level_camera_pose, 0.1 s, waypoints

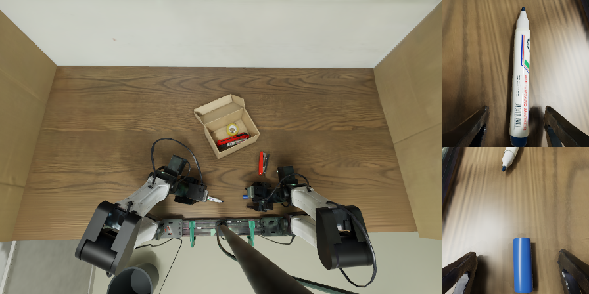R 146 889 78, -76 65 -3, -2 3 100, 68. L -65 887 89, 55 82 -14, -22 -1 -97, 45. Camera 903, 3 95 32, 100 -3 0
R536722269424565497498503600068 L484722272555582486478499403045

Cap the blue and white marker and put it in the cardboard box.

R537722271424565498499501600069 L484722272555582486477499403045
